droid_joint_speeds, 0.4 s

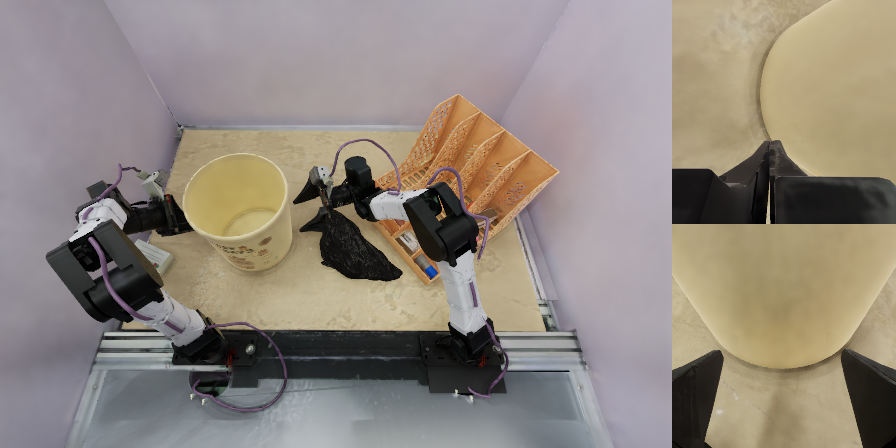R joints 33 130 78 36 -71 -15, 341 107 95, -25 96 -9, 97 25 -2, 88. L joints 38 96 63 -47 53 33, 306 384 101, 56 -57 -61, -20 -80 56, 0. Camera -110 11 857, 48 -1 -88, 0 -100 1

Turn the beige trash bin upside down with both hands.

[0.00, 0.00, 0.00, 0.00, 0.00, 0.00, 0.00, 0.00, 0.01, 0.01, 0.00, 0.00, 0.02, 1.00]
